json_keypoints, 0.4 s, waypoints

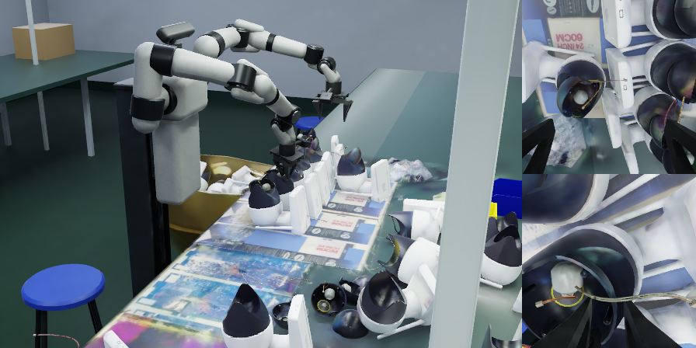R 278 235 144, -9 21 -97, 91 -37 -16, 26. L 384 455 304, 0 0 -100, -100 4 0, 88. Camera 860 -1660 869, -32 89 -34, 94 34 0
{"right": {"points": [288.7, 210.4, 261.4, 257.3, 243.8, 148.2, 299.0, 226.7, 140.8]}, "left": {"points": [383.6, 455.1, 423.9, 329.8, 456.9, 303.7, 438.2, 452.7, 304.1]}}

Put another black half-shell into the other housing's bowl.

{"right": {"points": [288.8, 206.9, 282.2, 256.2, 241.0, 169.4, 299.6, 223.2, 161.5]}, "left": {"points": [383.7, 455.2, 423.9, 329.6, 457.3, 303.7, 439.0, 452.9, 304.2]}}
